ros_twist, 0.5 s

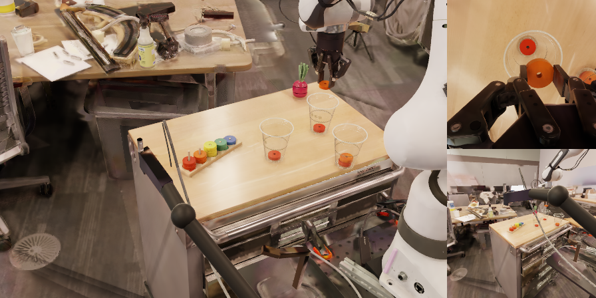R 596 -158 171, 1 -3 -100, -94 -33 0, 36. Camera -492 669 913, 73 -34 -59, -42 -91 0

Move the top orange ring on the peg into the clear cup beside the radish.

twist: {linear: {x: -0.013, y: 0.003, z: -0.013}, angular: {x: 0.01, y: 0.04, z: 0.00}}
gripper: {position: 0.026}
